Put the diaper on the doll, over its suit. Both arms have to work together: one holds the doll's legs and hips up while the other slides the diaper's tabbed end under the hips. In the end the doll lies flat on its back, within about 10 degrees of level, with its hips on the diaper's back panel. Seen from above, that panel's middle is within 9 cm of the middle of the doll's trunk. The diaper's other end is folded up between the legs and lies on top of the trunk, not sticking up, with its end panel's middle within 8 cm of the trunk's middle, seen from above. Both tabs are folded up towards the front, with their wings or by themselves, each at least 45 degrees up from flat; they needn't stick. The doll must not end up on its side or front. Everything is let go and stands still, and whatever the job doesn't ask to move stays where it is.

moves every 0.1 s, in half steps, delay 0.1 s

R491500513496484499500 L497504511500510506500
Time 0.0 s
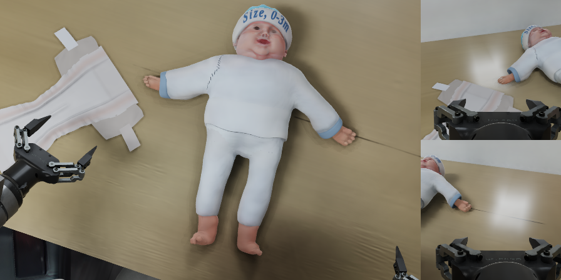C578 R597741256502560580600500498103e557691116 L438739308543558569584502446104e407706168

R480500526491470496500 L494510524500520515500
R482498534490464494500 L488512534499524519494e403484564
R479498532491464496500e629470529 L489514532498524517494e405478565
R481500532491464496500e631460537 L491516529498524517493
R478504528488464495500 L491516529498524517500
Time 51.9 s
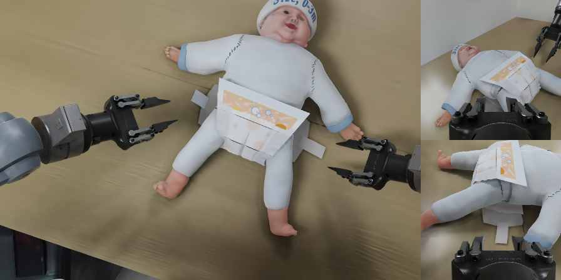C578 R561761299439574529539496592046e630648210 L481732314576555534537506407040e359655236

R504526501494520510494 L433500494498498492508
R505516503496514507500 L455502501
R504506501499506502500 L465500499497498497512e502516458
R505500503 L466498496497498495512e504518458
R504500501 L465500501499498496508
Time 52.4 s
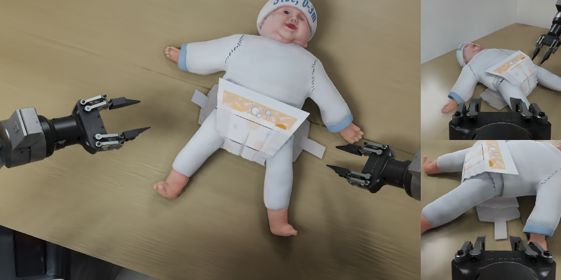C578 R561764299438572533547501588041e630651210 L469732312579552533538502407057e358660220

L473500499
L475500500500498498500
L479500499
Re498492509 L483500498
Re498492509 L485500500
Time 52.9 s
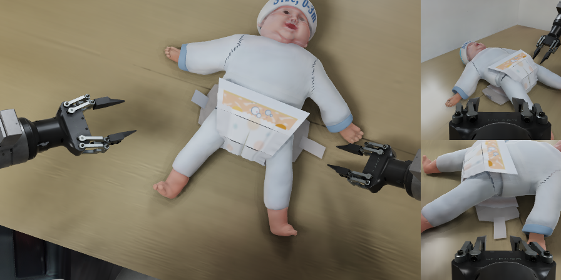C578 R562764299439572533548500588041e631651210 L464732311579551533538501408059e359661215

L485500500500500498500
L485500500
L485502500
L492500500
L496500501
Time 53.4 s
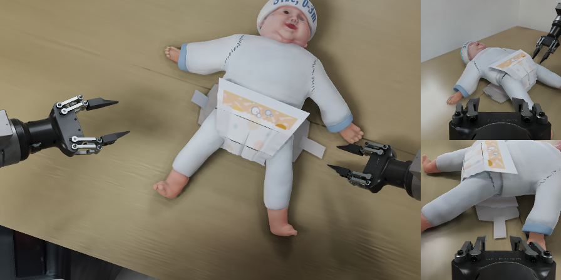C578 R562764299439572533548500588041e630650210 L461732311580550533538500408059e359661213

hold
hold
R488514511
R480526518
R481524513
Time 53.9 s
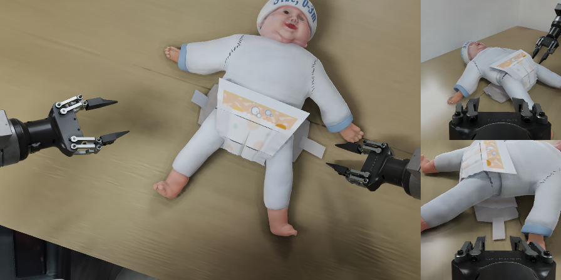C578 R559766301438572533547500588041e630651213 L461732311580550533538500408059e359661212

R488520511500498500495
R491516513500498500495
R490516511
R492514508
R495508505e493492520
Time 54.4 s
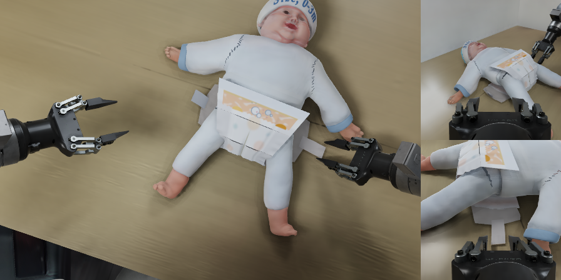C578 R557770303438572532547500588036e628653219 L461732311580550533538500408059e359661212

R495506503e493490520
R497508505
R495510503
R495512503
R496508501500500500492
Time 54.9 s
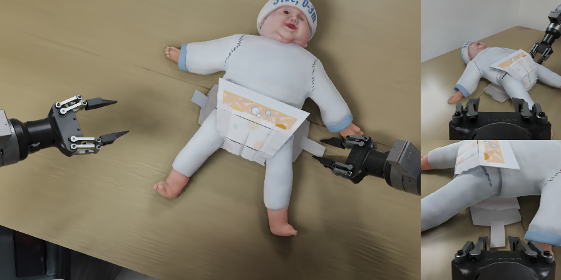C578 R555772304438572532547500588036e627652223 L461732311580550533538500408059e359661212

R498504500500500500492
R500502500500500500488e496490509
R500502500500500500492e497490511
R504502499500500498488
R504502499500500498489
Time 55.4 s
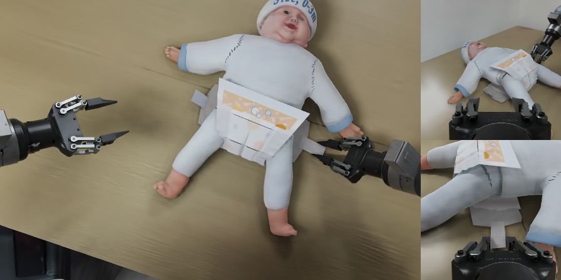C578 R554772305438572532547500589026e626652225 L461732311580550533538500408059e359661212

R502502500500500500490
R502502500500502500490
hold
hold
hold
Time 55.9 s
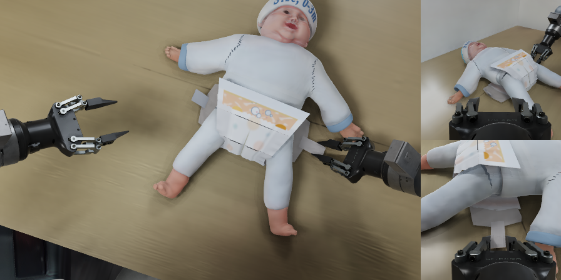C578 R555772305438572533547500588025e626651225 L461732311580550533538500408059e359661212

hold
R502496500495500487490
R500492500489500474490
R498488500486498469490
R496486499486498469490
R494486500488498468490
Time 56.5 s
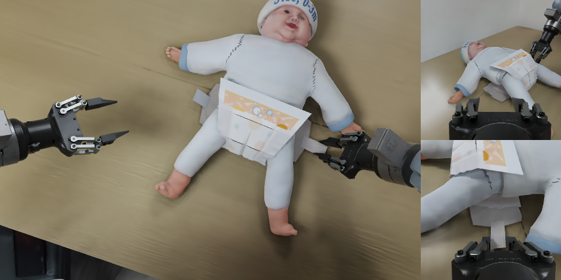C578 R555771305455586525547499588025e623644230 L461732311580550533538500408059e359661212

R492488500488498470490
R490488502488498470490
R488488503488498470490
R488488503488498470490
R488488503488498470490e432452575
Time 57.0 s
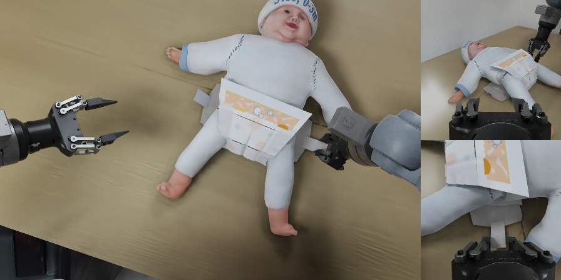C578 R555769305482597514546496588025e613635244 L461732311580550533538500408059e359661212

R486488503488498470490e417446581
R489488505488496468490
R489490507488498470490
R487490507488498470490e345426581
R490488511488496468490e323428574
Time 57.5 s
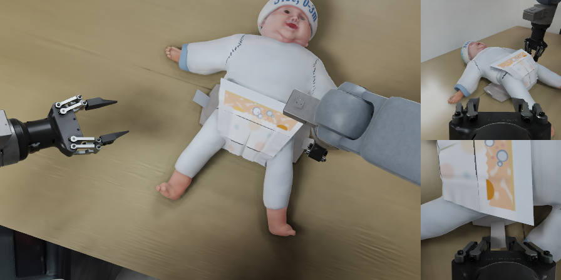C578 R553767305509600502545494589025e591624261 L461732311580550533538500408059e359661212

R492488510488496468490
R494494508494498483490
R496498507
hold
hold
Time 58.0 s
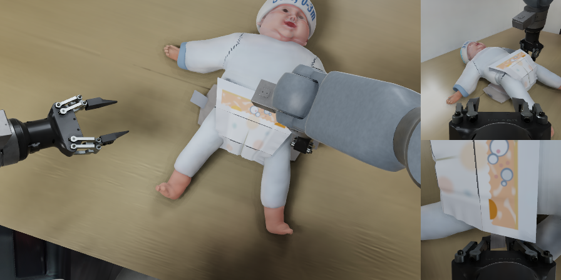C578 R552766306523597497543492590025e566616270 L461732311580550533538500408059e359661212

hold
R498500499500500500516
R498500499500500500516
R498500499500500500513
hold
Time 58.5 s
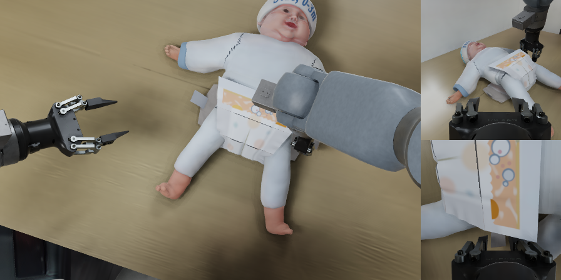C578 R552766306523597497543492590039e568615269 L461732311580550533538500408059e359661212

hold
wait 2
R505462497504500509500
R513426495507500521500
R528420489509504527500
R531438476509508529500
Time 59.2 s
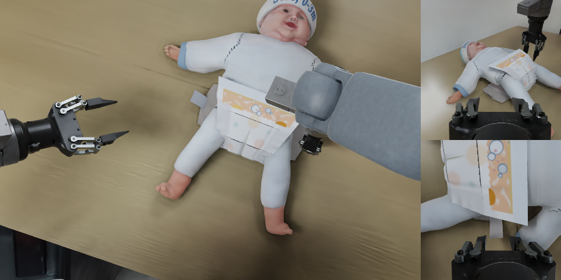C578 R554755306511599502544493589040e577608261 L461732311580550533538500408059e359661212

R532454463508510531500
R531458461506512533500e582464415
R535466460508512533506e578474410
R540470461512512530506
R536480456513510528516
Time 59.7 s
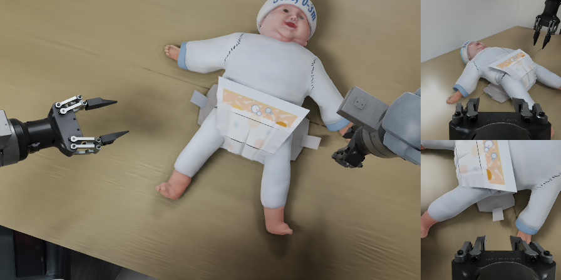C578 R563744298483598512554499584045e597600240 L461732311580550533538500408059e359661212

R529486462514508523514
R523490467511508518509
R514494482504504509500
R511494487504502507513
R511494487506502509513
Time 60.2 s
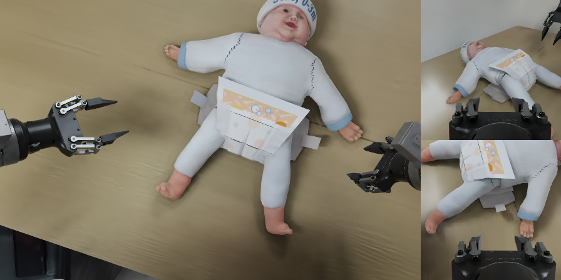C578 R567742292470593521557500582061e611601223 L461732311580550533538500408059e359661212

R514496482506504509509e531516453
R511496485504504509500e525516461
R507496488504502507500
R510498489503502505500
R508498490504502507500
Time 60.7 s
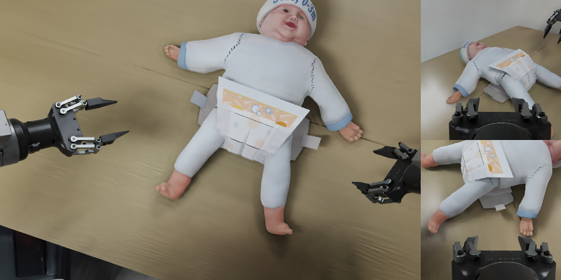C578 R570741289465590527559500580070e616604215 L461732311580550533538500408059e359661212

R510498489504502507500
R506498492
R501500496
hold
hold
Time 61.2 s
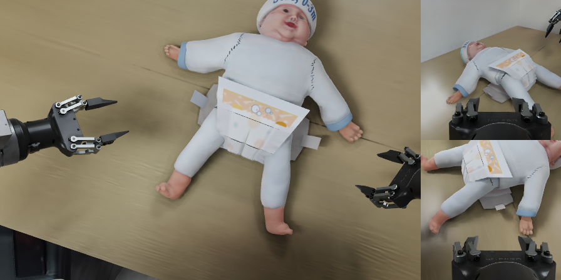C578 R571740288462588529560500580070e617605211 L461732311580550533538500408059e359661212

hold
hold
hold
hold
hold
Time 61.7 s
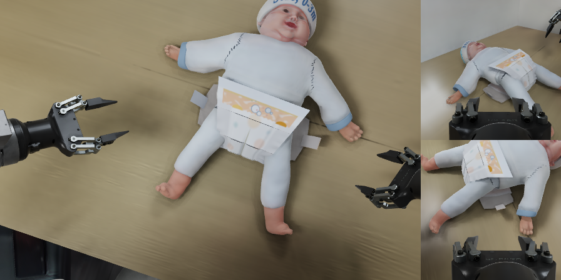C578 R571740288462588529560500580070e617605211 L461732311580550533538500408059e359661212

hold
hold
hold
hold
hold
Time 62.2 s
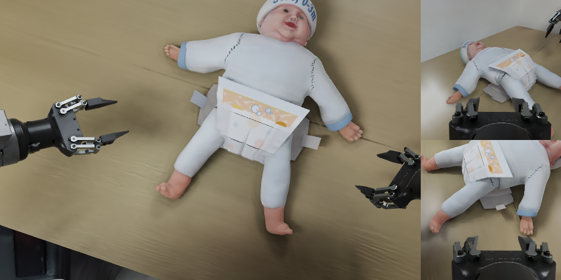C578 R571740288462588528560500580070e617605211 L461732311580550533538500408059e359661212

done
